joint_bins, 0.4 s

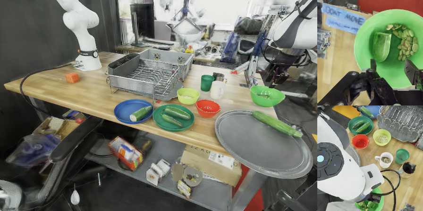R joints -14 27 -14 -124 15 163 -94, 538 -305 120, 16 -13 -98, -79 57 -21, 48. Camera 174 518 436, 74 -39 -55, -46 -89 2

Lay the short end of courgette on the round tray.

122 160 135 146 140 141 129 137
